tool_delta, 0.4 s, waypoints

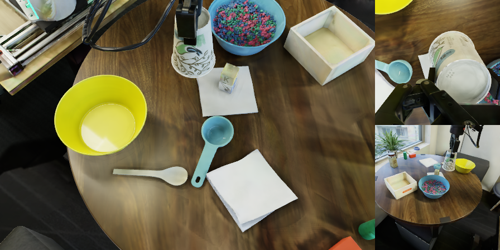R 9 434 413, 2 100 -1, 17 1 99, 65. Camera 615, 0 89 45, 100 0 0

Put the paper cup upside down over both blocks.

R438501492499503532501
